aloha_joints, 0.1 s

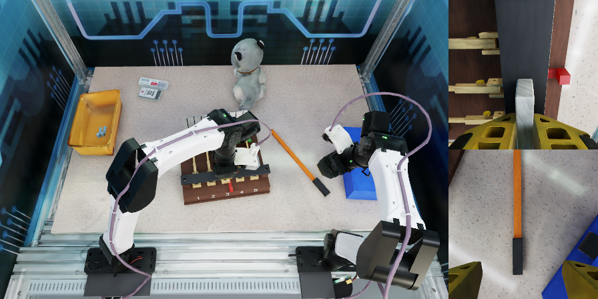R joints -14 68 54 -58 -18 -43, 249 -311 150, 36 23 -90, 54 -84 0, 60. L joints -51 115 98 -73 1 31, 239 4 107, -1 0 -100, -99 -13 1, 10. Camera -173 7 956, 50 0 -87, -1 -100 0
[-0.894, 2.016, 1.717, -1.267, 0.015, 0.535, 0.11, -0.237, 1.183, 0.951, -1.021, -0.314, -0.748, 0.64]

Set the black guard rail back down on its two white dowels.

[-0.891, 2.022, 1.705, -1.252, 0.014, 0.532, 0.00, -0.237, 1.183, 0.951, -1.021, -0.314, -0.748, 0.64]
